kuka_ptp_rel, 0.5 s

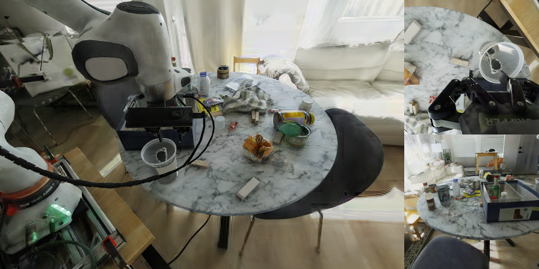R joints -25 -17 -9 -153 5 137 -79, 346 -208 190, 5 7 -100, -67 75 2, 54. Camera 125 -572 576, 52 52 -68, 67 -74 -6

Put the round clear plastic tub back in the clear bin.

PTP_REL {A1 0.05, A2 0.14, A3 0.10, A4 0.29, A5 -0.36, A6 -0.25, A7 0.41}
